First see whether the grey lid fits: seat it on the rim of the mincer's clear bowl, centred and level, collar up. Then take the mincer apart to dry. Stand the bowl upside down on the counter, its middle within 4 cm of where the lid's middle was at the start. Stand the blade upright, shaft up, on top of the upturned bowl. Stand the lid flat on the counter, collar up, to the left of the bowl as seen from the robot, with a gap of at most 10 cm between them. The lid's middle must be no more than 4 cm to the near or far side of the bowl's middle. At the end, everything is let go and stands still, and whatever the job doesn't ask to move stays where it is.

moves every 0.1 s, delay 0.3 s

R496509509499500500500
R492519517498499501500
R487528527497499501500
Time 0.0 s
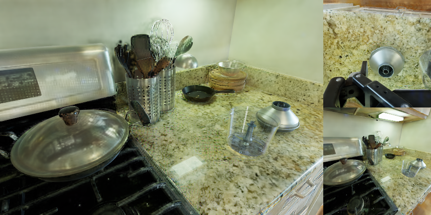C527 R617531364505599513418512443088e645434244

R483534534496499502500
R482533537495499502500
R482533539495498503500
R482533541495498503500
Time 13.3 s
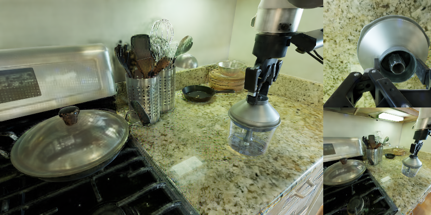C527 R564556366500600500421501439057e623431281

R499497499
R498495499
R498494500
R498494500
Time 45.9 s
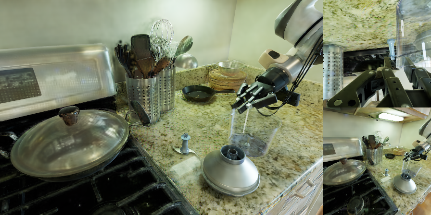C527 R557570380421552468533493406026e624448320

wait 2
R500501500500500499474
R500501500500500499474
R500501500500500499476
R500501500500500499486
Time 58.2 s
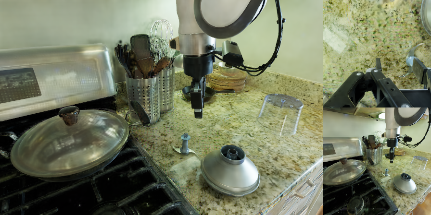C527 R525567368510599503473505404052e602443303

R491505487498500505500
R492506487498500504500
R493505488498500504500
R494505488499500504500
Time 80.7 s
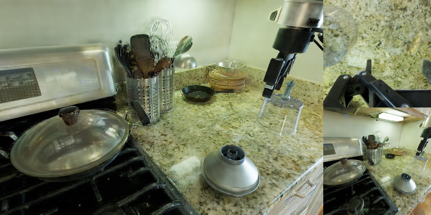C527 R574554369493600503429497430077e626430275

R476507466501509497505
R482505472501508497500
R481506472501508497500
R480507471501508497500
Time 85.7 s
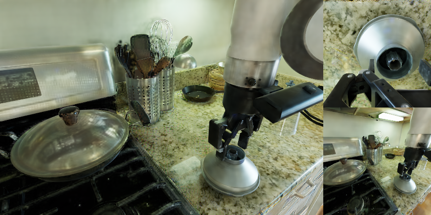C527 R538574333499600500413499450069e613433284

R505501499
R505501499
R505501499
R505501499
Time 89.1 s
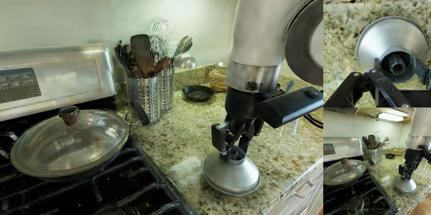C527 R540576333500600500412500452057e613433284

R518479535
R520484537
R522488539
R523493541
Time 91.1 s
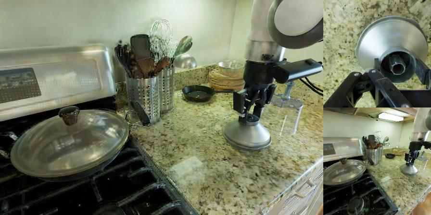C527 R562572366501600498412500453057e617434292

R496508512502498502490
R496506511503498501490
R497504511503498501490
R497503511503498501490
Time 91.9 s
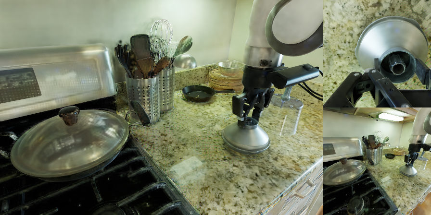C527 R562575366501600498412500452056e616435295

R498502503
R498501500
R498501498
R499501498
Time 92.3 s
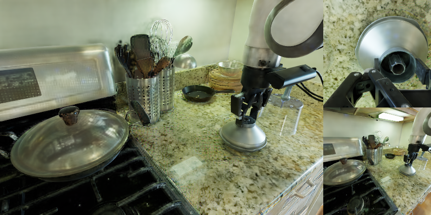C527 R561576369500600500412500452057e616436296

R500501498
hold
hold
hold
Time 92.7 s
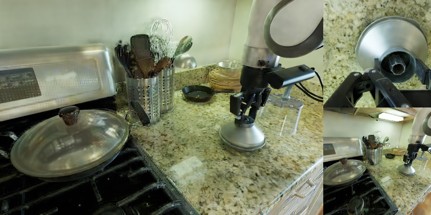C527 R561576369500600500413500452057e616436297

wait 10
R501501498500500500518
R501501498500500500518
R501501498500500500518
R500499500500500500512
R498497502
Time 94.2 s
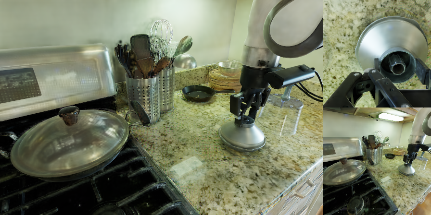C527 R561576369500600500413500451059e616436297

R498496503
R498496503
R499496503
R499496502
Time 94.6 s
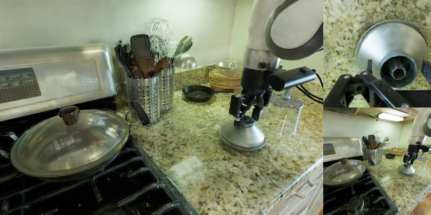C527 R561577368500600499413500451075e616436297

R499497502
R500497501
hold
R501487499
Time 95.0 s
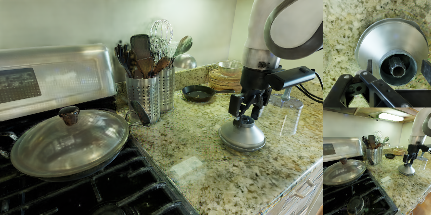C527 R561577369500600500413499451075e616436297

R501476499
R503457499
R505442498
R508430498
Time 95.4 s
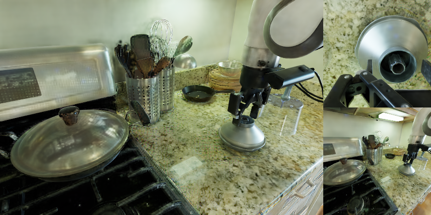C527 R560575369499600500413499451075e616435296

R511425498
R512432498
R512441498
R509464498
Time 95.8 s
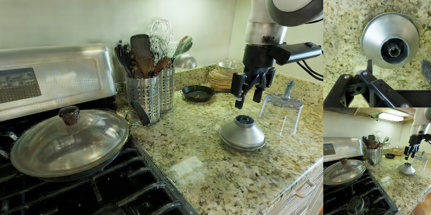C527 R561560371499600500413500451075e619432287

R506483497
R504497497
R503502497
R503503498
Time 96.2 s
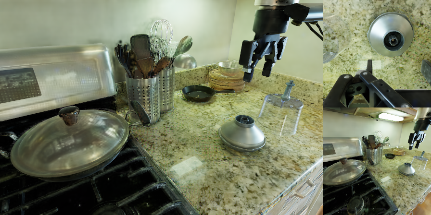C527 R563542371499600502413500451075e623430277

R503503498
R502502499
R500502500
hold
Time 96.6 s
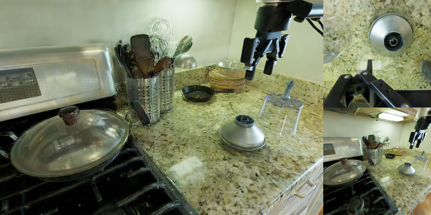C527 R564542371500600501413500451075e624430276

R499501501
R498501501
hold
R498499501
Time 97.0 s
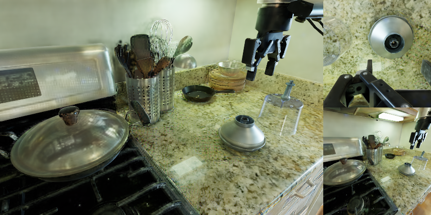C527 R565542370500600500413500451075e624430276

hold
hold
hold
hold
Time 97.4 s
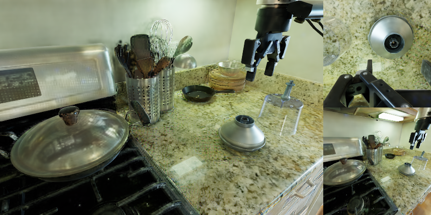C527 R564542371500600500413500451075e623430277

hold
hold
hold
hold
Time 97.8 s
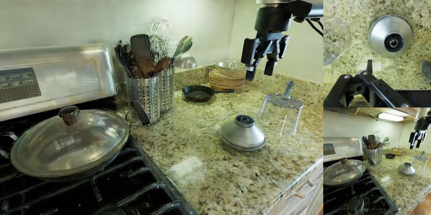C527 R564542371500600500413500451075e623430277

hold
hold
hold
hold
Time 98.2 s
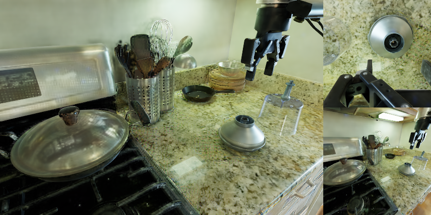C527 R564542371500600500413500451075e623430277

hold
hold
hold
hold
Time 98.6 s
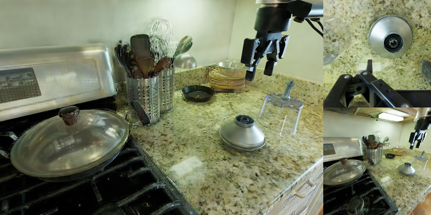C527 R564542371500600500413500451075e623430277

done
